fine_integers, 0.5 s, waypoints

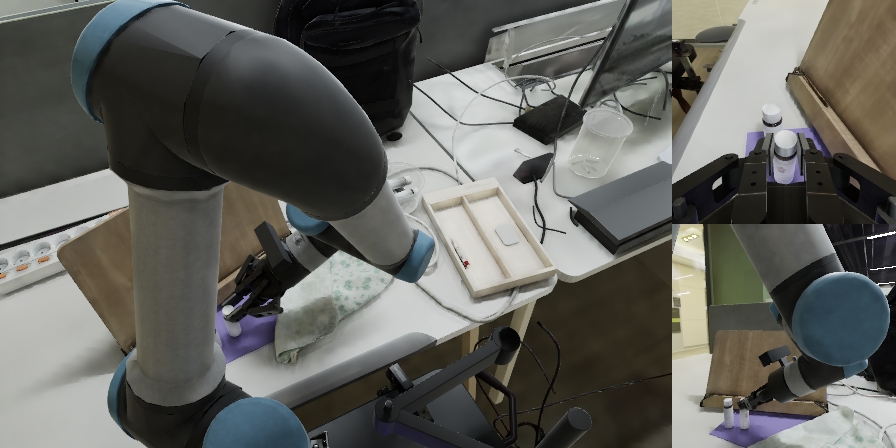R 322 -48 82, 0 85 -53, 100 -1 0, 21. Camera -203 -1 875, 59 -28 -75, -43 -90 0
32186,-4815,8228,-16121,-16030,-8932,2084

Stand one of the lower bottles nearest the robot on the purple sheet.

32220,-4870,8049,-16132,-16042,-8932,400
